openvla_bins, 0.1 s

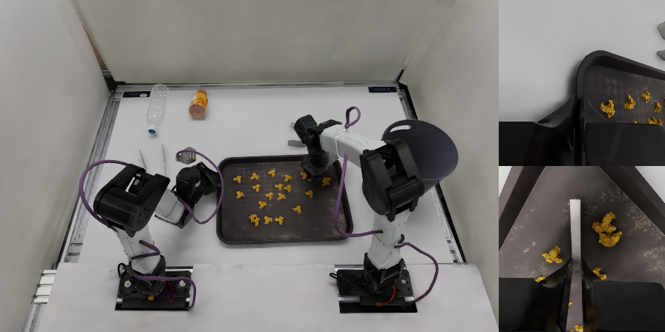R 208 32 1042, 25 33 91, 65 64 -42, 8. L -103 31 1063, 30 -53 79, 77 -35 -53, 7. Camera 945, -2 -52 -86

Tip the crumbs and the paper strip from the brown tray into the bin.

128 128 128 128 128 128 0 128 128 128 128 128 128 0
